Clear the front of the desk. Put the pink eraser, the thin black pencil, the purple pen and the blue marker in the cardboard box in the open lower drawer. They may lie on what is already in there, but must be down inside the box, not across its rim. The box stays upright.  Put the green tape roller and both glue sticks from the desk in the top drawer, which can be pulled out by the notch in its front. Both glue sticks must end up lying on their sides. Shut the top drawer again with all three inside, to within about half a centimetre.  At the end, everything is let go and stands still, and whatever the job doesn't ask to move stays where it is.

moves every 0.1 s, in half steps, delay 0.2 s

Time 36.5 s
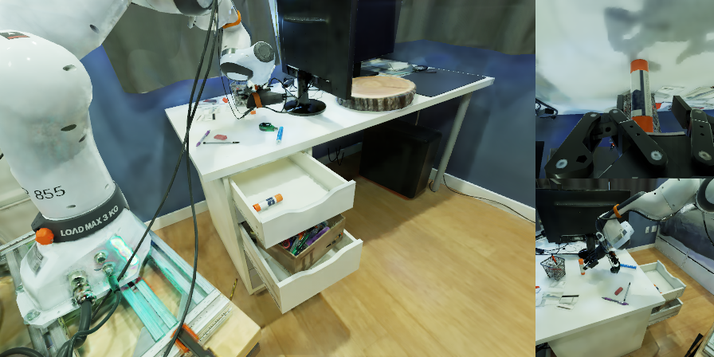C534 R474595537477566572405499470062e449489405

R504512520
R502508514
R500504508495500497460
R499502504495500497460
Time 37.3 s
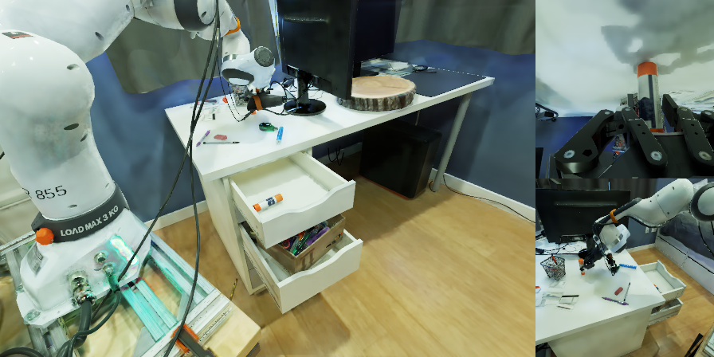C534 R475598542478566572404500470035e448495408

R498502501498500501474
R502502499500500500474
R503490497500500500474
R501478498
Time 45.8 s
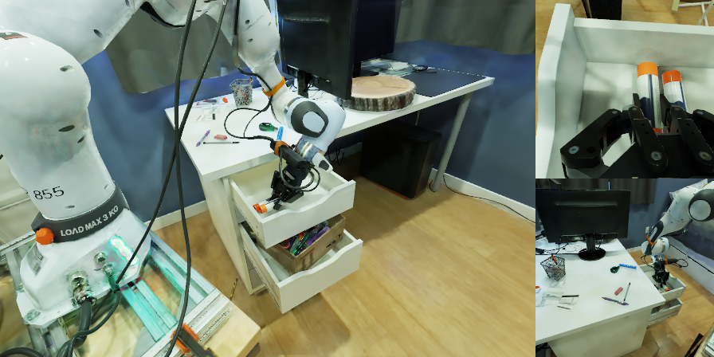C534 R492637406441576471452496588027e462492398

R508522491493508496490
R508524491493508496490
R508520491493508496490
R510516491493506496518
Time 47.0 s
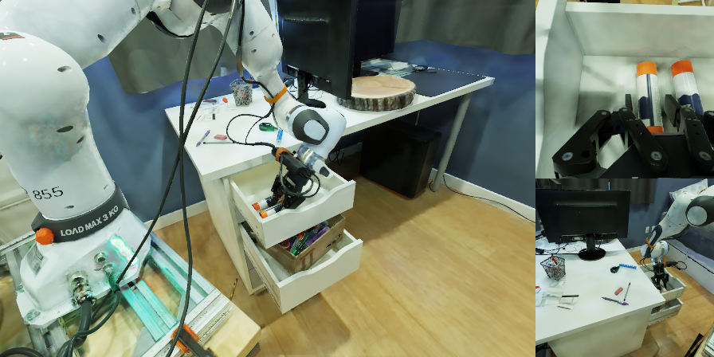C534 R493642405441575471455499589045e463497398

hold
hold
hold
R501476498
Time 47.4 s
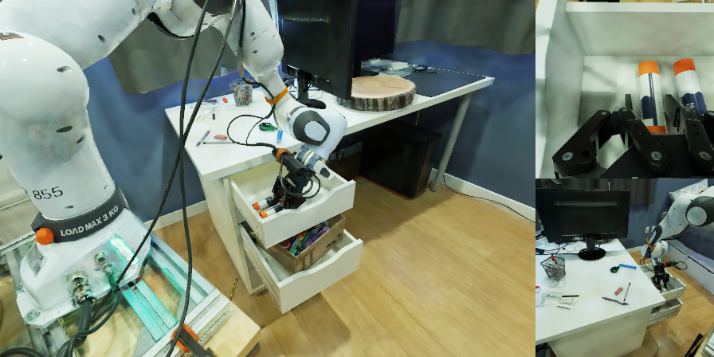C534 R493643405441575471456500590045e464497398

R499456498
R500412506499502498500
R498372513499506496500
R494340529498518488500
R489322541499530482500
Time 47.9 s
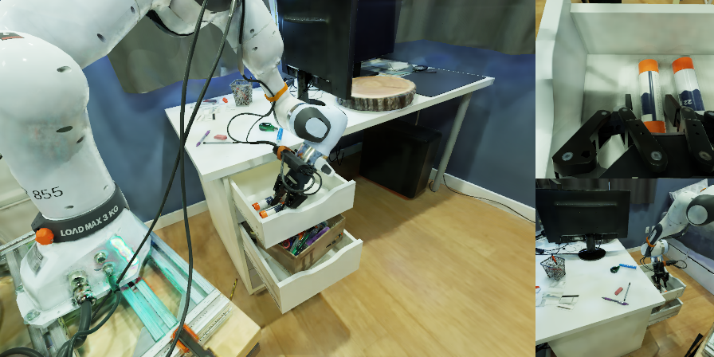C534 R495639406442576471455501589045e463494398

R479360527500526487508
R471368534500530485508
R470376538501534481506
R471388550500538479500
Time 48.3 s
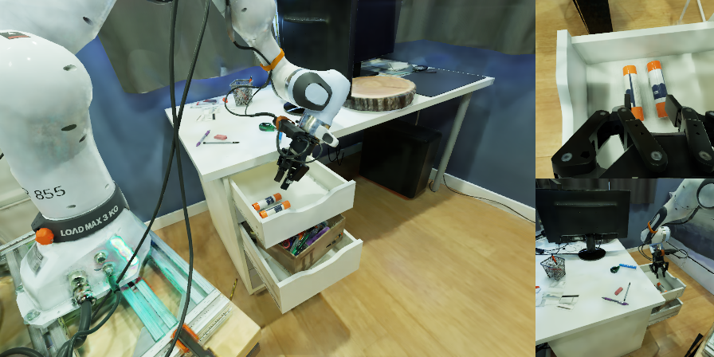C534 R498620413447582476466505594050e457479395

R473396563501538477500
R469414570504538478505
R469430570504536480505
R470446572504536480506
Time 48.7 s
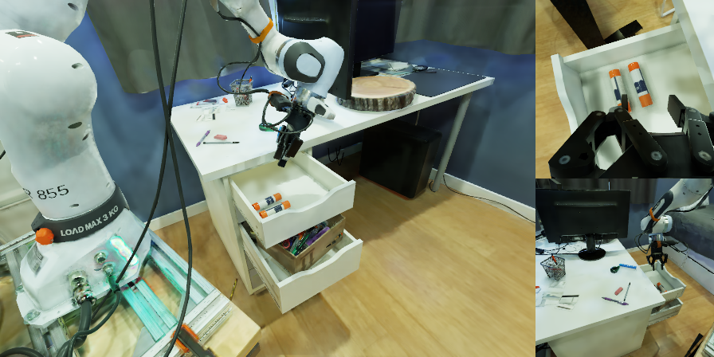C534 R498605423454587482482511598054e450468392

R470458574505536482500
R471470578503534482500
R472476580503534482500
R472484582503532482505
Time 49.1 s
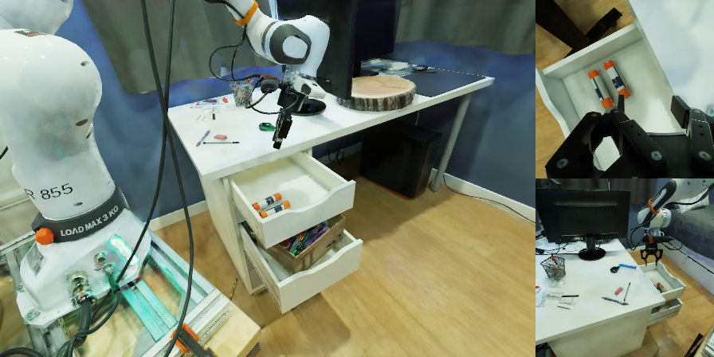C534 R497597436463592489500512599060e443462390

R474488585504530484505
R476492587504530484506
R481492589504530484500
R486496590504530484500
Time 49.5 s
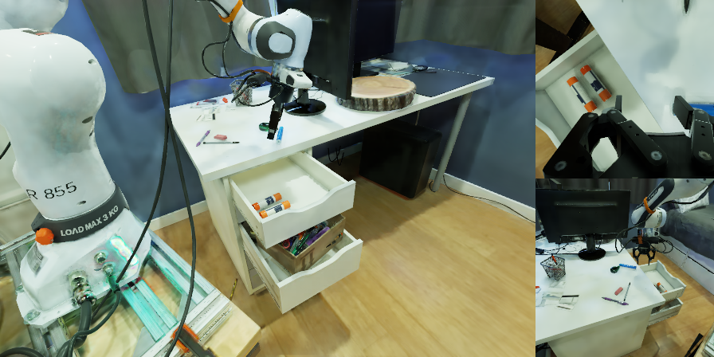C534 R494596449472596494515511598066e438461392

R488502591502530485500
R489508593502528485500
R491510595501528483500
R494512596501528483507
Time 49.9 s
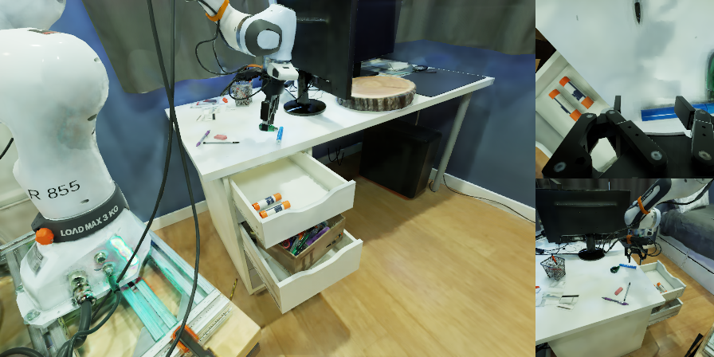C534 R492594462481598498530508595068e434462395

R496512591499528484507
R501510566498520488505
R505508557498516488500
R507508550499516490500
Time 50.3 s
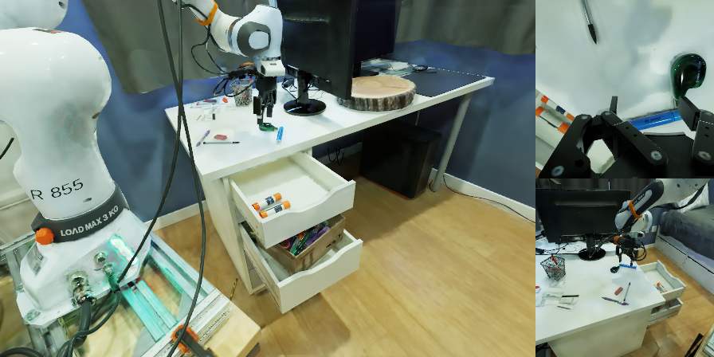C534 R489595476489599500543505590075e430466400

R508506546499514490500
R506504540499512490500
R506504527498508492500
R506504521498506492500
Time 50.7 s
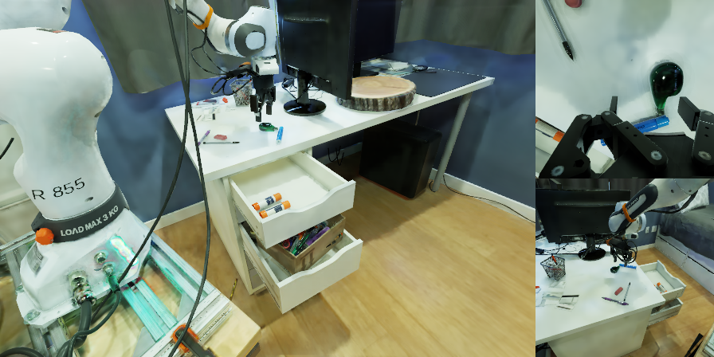C534 R489596484494600501550502586075e428470403

R508504519498506494500
R507502517498506494500
R505502517498506494500
R505502517498504492500
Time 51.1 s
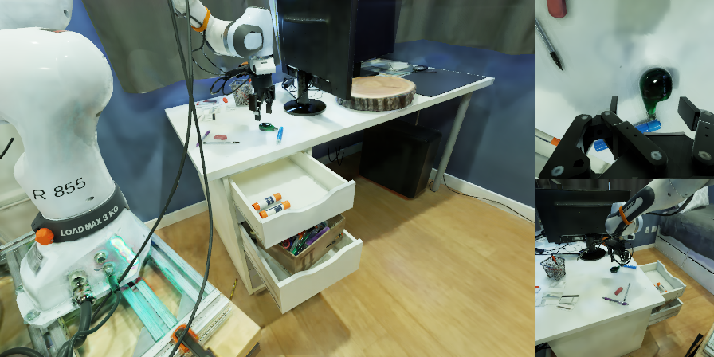C534 R488596488496600501554501584075e427473405

R503502518498504492500
R504502513498504494500
R506502506
R509500502
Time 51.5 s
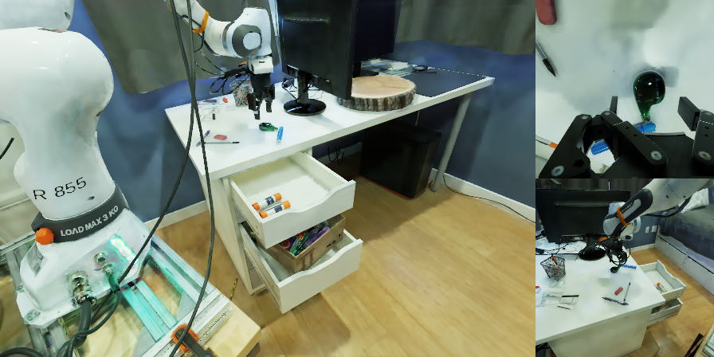C534 R488596491499600501556500583075e426474406

R510500497
R508500498
R506500498
hold
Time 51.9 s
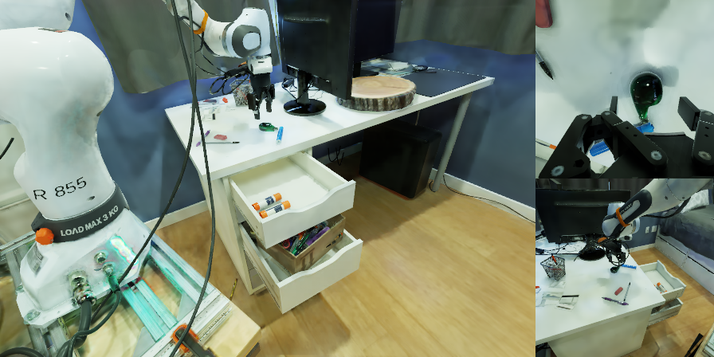C534 R488596492499600501557500582075e425475406

hold
hold
hold
hold
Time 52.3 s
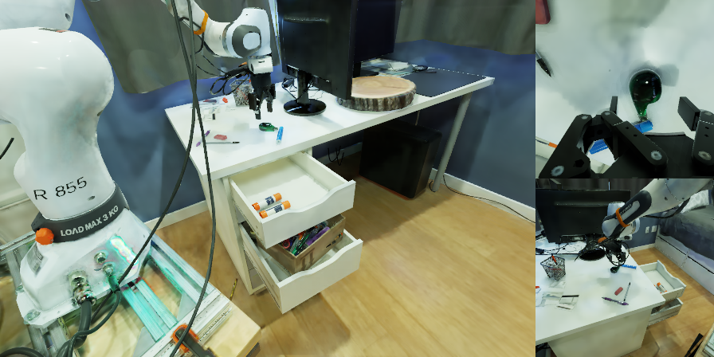C534 R489596492501600501557499582075e425475407

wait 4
R499516504499488502500
R502532508499478502500
R503550510499476502500
R505566509501478502500
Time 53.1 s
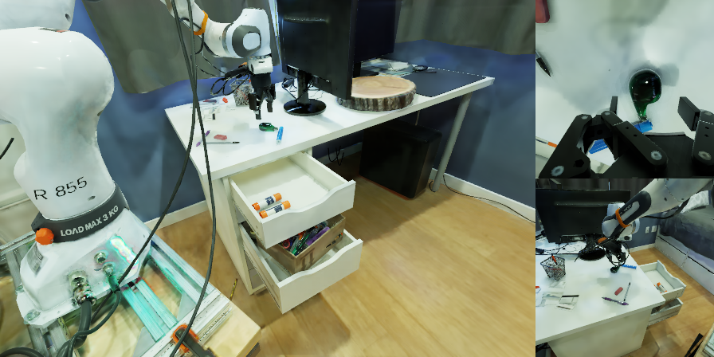C534 R489597492501600500555499583075e425476407

R507560508501484502500
R507550510502490501500
R508536512504494501500
R505524515506494500500
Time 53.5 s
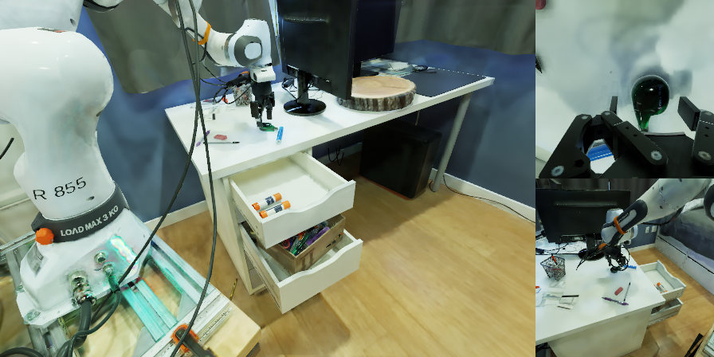C534 R489605491500600498549502587075e426481409

R504516513506494500500
R502512514507496502500
R502510512507496502500
R503510511507496502500
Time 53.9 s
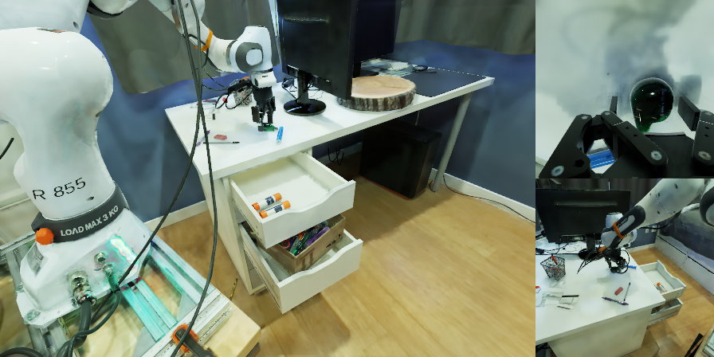C534 R490609491501600497548502588075e427484410

R503506510507496502460
R501504510507496502460
R501504510507496502460
R499504511507496502460
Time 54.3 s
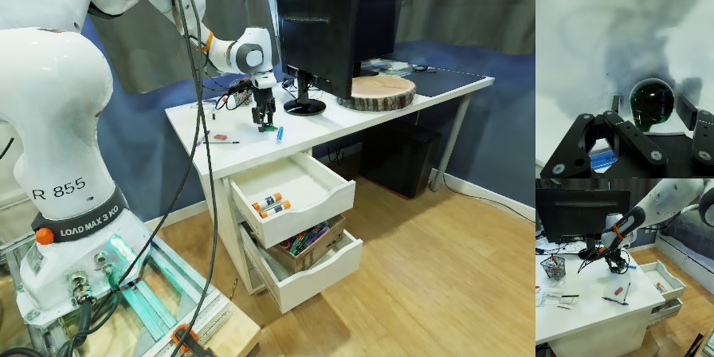C534 R490609491501600498548502588067e427484411

R499504511505496503460
R498504509505496503460
R500492506505498503460
R499480504504498501460
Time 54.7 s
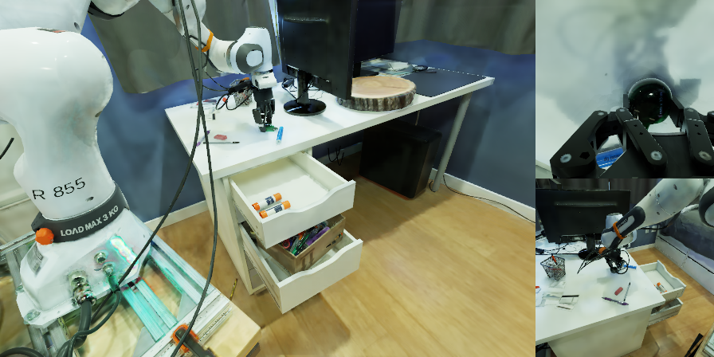C534 R490609492501600498547501588050e428484410

R498462501
R494444500
R493438498
R494440494
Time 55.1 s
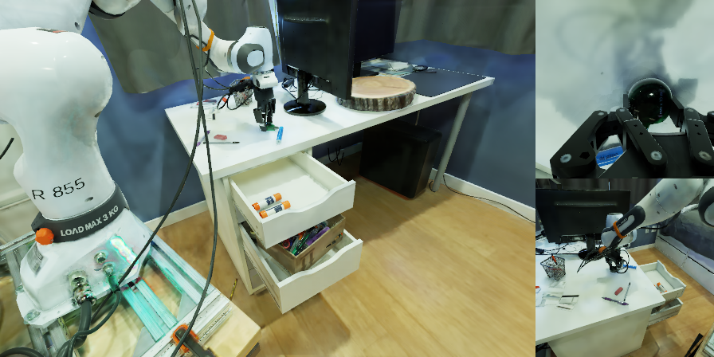C534 R491609493501600500546500589050e428484410

R493454485
R491468478494500502490
R492478473492500502490
R491484471492500502490
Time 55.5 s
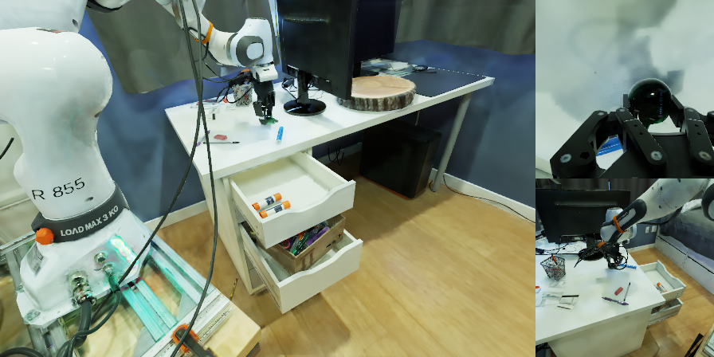C534 R491603496501600503546497589050e428481409

R492484473492500502490
R492482473494500502490
R493482477
R494486481
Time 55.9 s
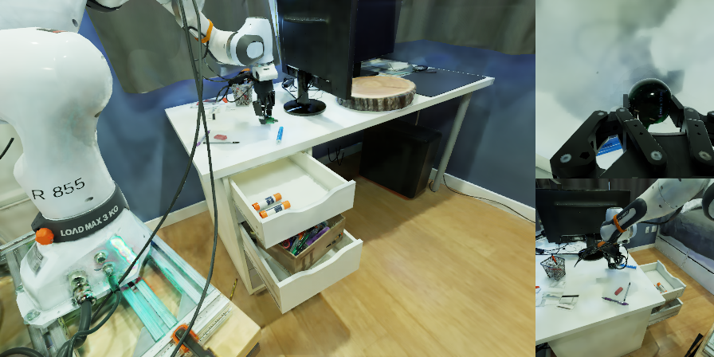C534 R491602495500600502546498589050e428481409

R494490487
R496496493
hold
R501504502
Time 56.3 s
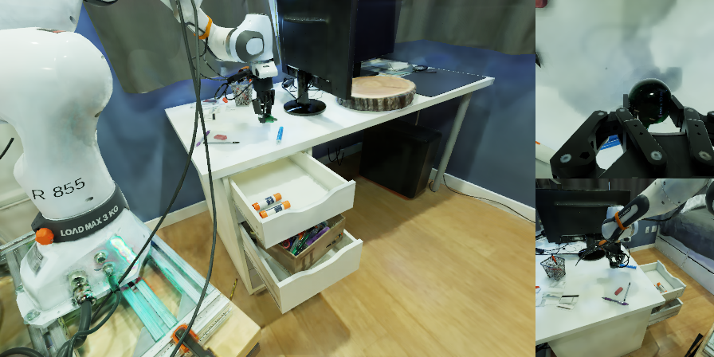C534 R490600493499600501546500589050e428478408

R503504503
R504504505
R506502505
R504502505
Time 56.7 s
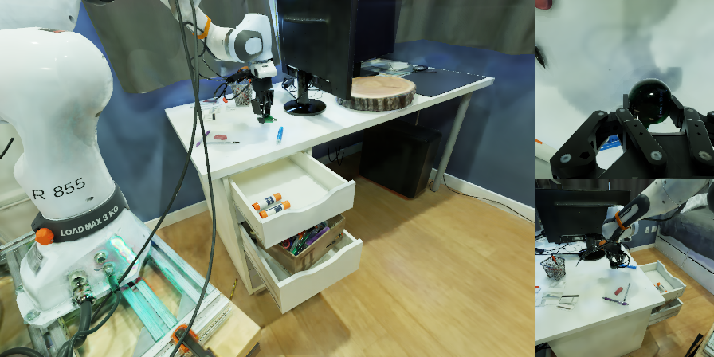C534 R489600492499600500546500589050e427478407

R504504505
R504504505
R504504505
R512504486499496498490
R521504466499490498490
R533504442499484498490
R539500423502478499490
R540496411502474501490
R536488405503472503490
R532486405503472503490
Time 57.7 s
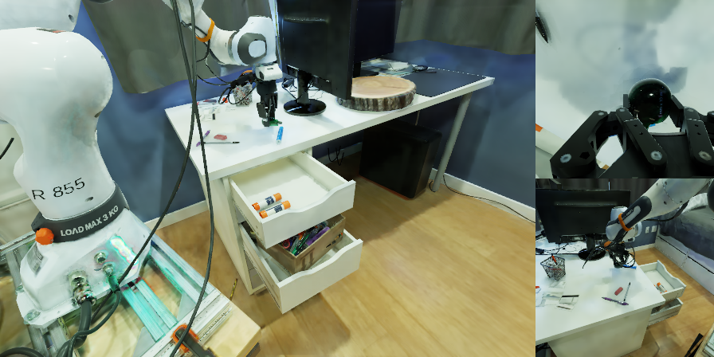C534 R495602485502600499540501592050e429476406

R526484406504472505490
R522486408504472505490
R520488408506472505490
R521488410505472503490
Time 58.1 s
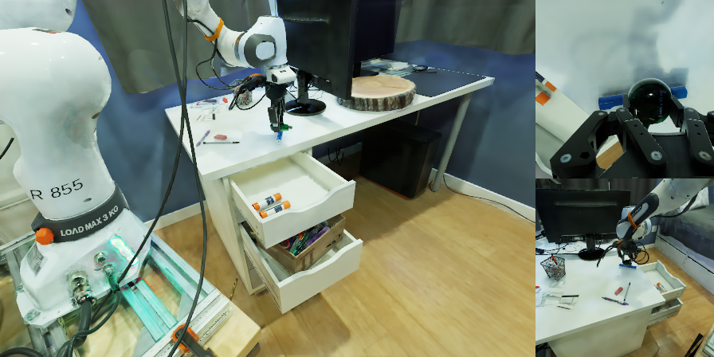C534 R503602471501600498529502596050e432471402

R521488410505472503490
R523490411505472503490
R524490413505472503490
R524496413505470503490
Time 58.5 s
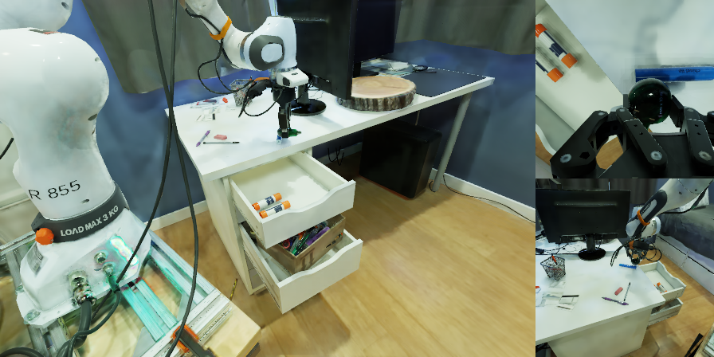C534 R509602458501600498517502598050e436466398

R524500415505470503490
R523512418505468503490
R524520420505466503490
R522536428504466501490
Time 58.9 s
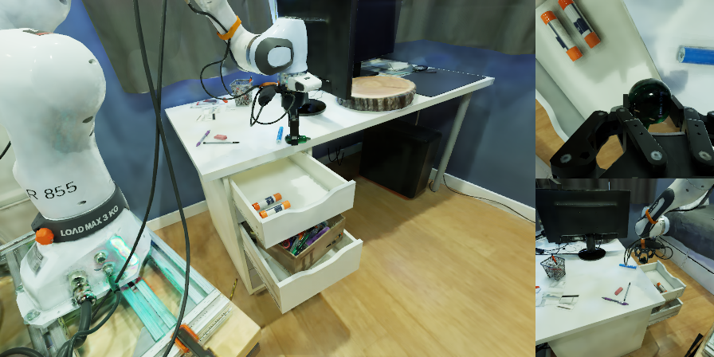C534 R514603444500600498505502600050e440463393

R520548435504466501490
R516562449504466501490
R514576458504468501490
R514590471504470499490
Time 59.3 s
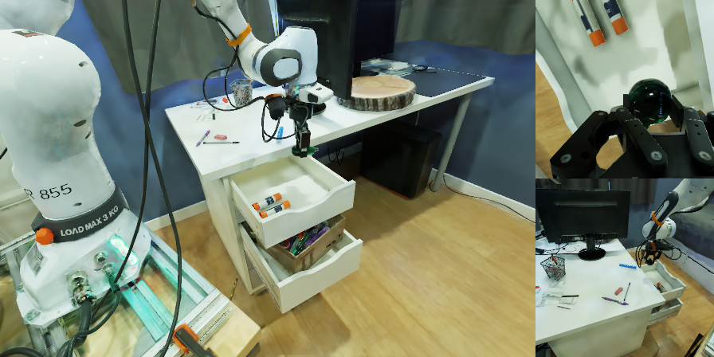C534 R518608433500600498489502599050e445463390

R513602479504472499490
R511606488504474499490
R511606497504478499490
R514580506504486499490
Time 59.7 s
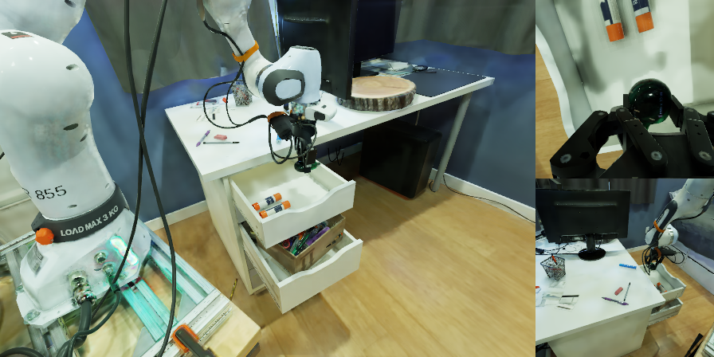C534 R519619426499600498475502597050e452468391

R516570512506492498490
R515562516506496500490
R515558516506498500490
R515552514506498500490
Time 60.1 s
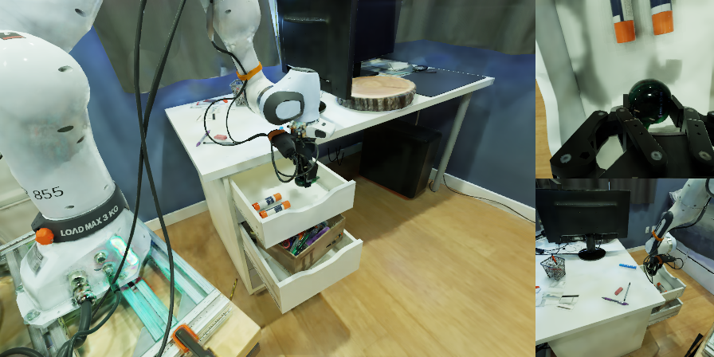C534 R519631425500600497468502595050e457475393

R516548512506500498490
R514542512506500498490
R512538513506500498490
R512534513506500500490
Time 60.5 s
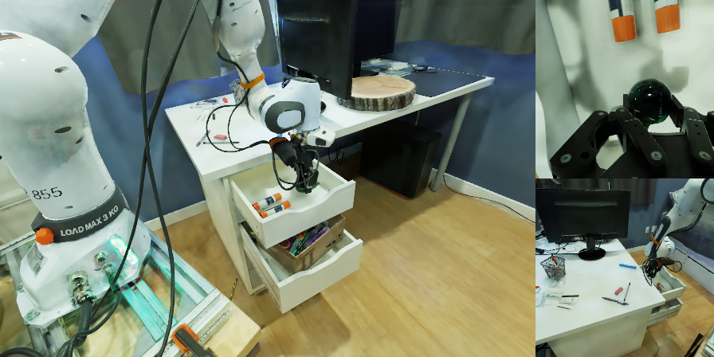C534 R519637425499600497468502595050e459480394

R512532513506500500490
R512532511506500500490
R512526511506500498490
R512522511506500498517
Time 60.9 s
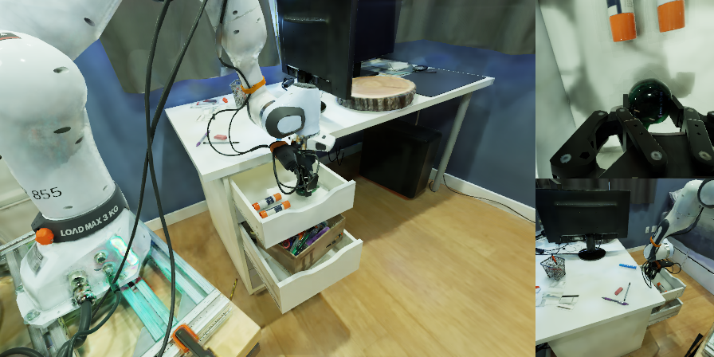C534 R520640425499600497468502595050e460483395

R510518512506500498517
R510514512506500500517
R510512512506500500510
R509512510506500500500
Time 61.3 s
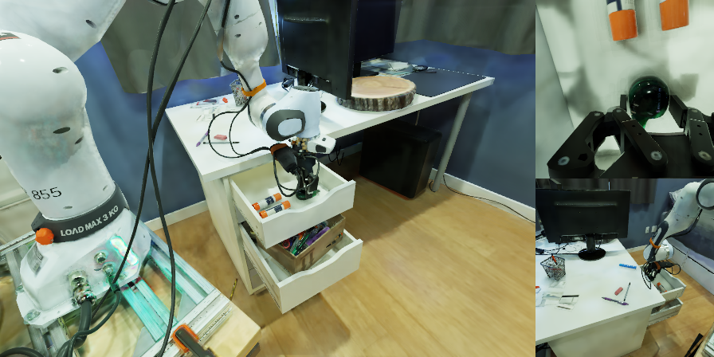C534 R520642425499600497468502595061e461484395

R509512508
R506510505
R502506501
hold
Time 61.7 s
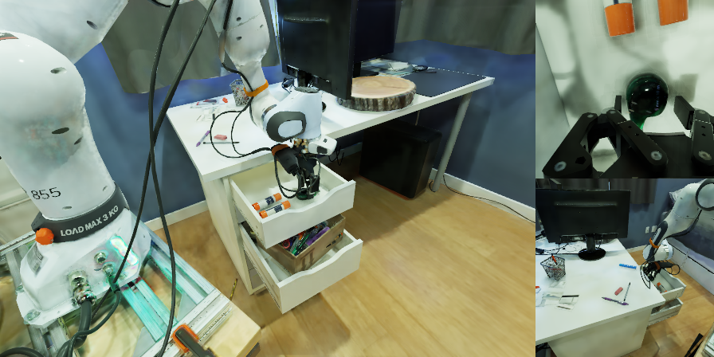C534 R521643426499600500468500595067e462485395

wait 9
R499476498
R499452498
R498408499
R494370495
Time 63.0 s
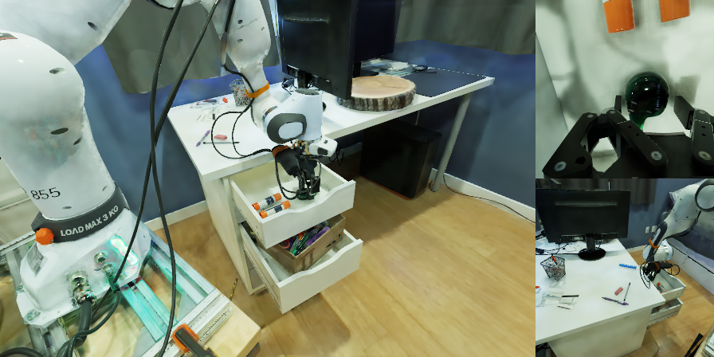C534 R521643427500600501468499595067e462485395

R485354479
R479352467
R476386434498496507500
R477422409500492508500
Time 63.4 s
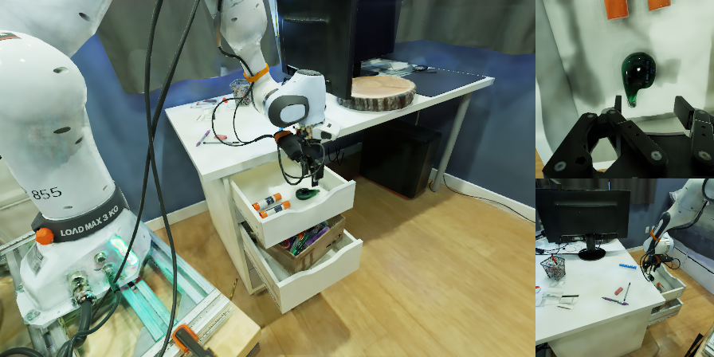C534 R525629429502600503468498595067e459477392

R478456387502490508492
R485476381505490509492
R489484386507490508491
R490484397508492506500
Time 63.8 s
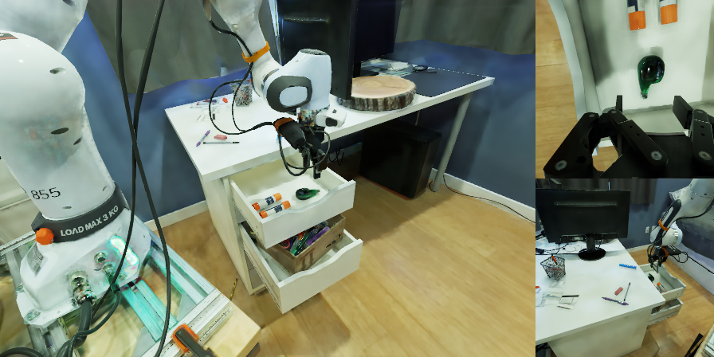C534 R525618418500600504465496594061e457466384

R491484402510492505495
R491482409510492505500
R491482409512490505495
R491482409511490503500
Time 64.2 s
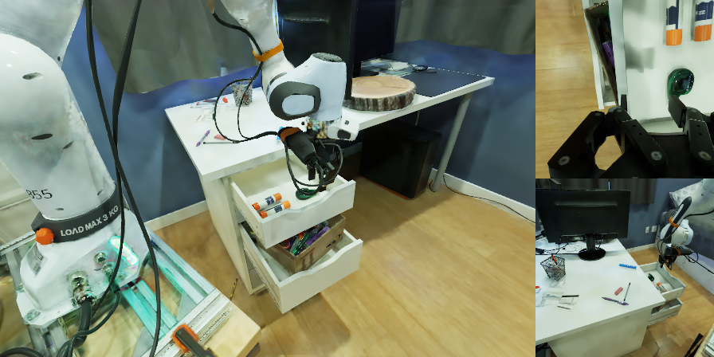C534 R526618402496600507461492592054e462462374

R492490411511490503493
R492498412512490505500
R491524430517492507500
R491546448524496511500
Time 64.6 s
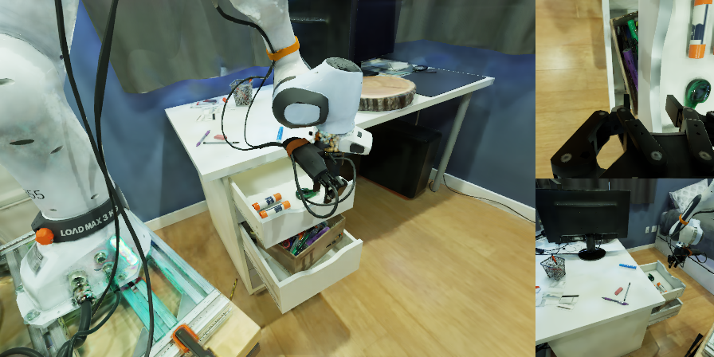C534 R527618388493599513457486589046e466460365

R489570472527498515500
R491590490529498518500
R493602511531498518500
R497606526532498517500
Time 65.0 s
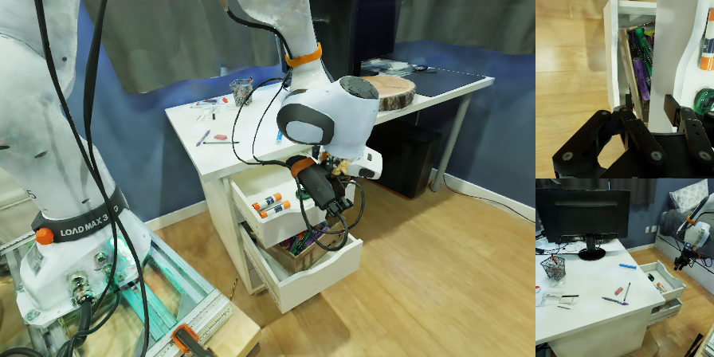C534 R526623378489597523456475586044e473463354

R488588550530498516500
R481568568527500515500
R472542588523500514500
R467524598521500513500
